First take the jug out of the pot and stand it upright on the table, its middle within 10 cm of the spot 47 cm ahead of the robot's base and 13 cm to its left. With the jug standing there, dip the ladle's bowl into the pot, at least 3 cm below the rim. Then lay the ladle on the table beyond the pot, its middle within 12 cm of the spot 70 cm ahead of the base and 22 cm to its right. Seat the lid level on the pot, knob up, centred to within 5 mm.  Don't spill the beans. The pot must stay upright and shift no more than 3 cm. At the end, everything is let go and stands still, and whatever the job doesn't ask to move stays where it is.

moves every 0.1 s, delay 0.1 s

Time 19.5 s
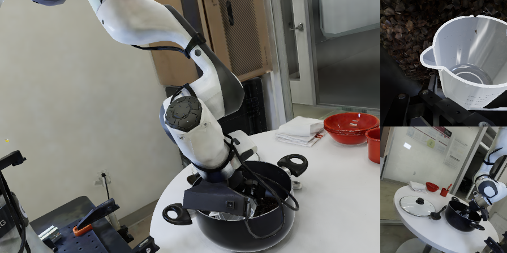C519 R510608391522589540412500548084e445451386

R500505497
R500505498500500501460
R500504499500500501460
R500503500500500500460
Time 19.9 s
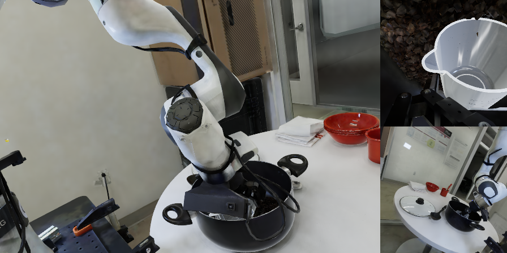C519 R510609390522589540413500548077e446452386

R500501500499500500460
R500501500499500500460
R500501500499500500460
hold
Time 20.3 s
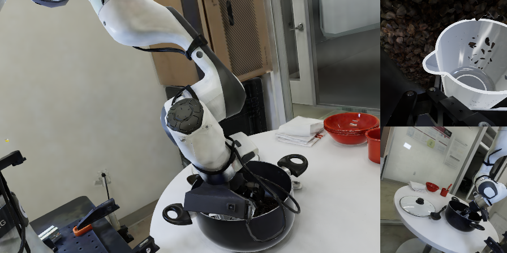C519 R511609390522589540413500548073e446452386

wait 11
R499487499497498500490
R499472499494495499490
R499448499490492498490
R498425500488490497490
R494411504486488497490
